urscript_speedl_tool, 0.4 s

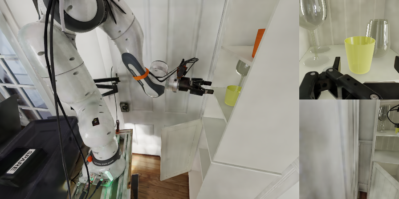R 305 274 537, 95 3 -31, -31 2 -95, 88. Camera 355, -2 53 85, 100 4 0

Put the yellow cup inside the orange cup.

speedl(in_tool([0.035, 0.005, 0.029, 0.05, 0.08, -0.01]), a=5)
rq_move(1)
